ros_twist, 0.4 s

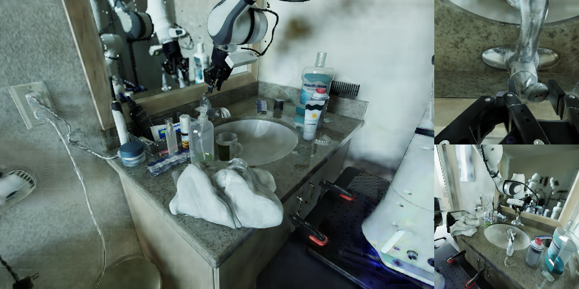R 686 -93 147, 34 -1 -94, 2 100 -1, 40. Camera 65 528 396, 61 -62 -50, -72 -69 -2

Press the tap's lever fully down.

twist: {linear: {x: 0.000, y: 0.001, z: 0.000}, angular: {x: 0.00, y: 0.00, z: 0.00}}
gripper: {position: 0.040}
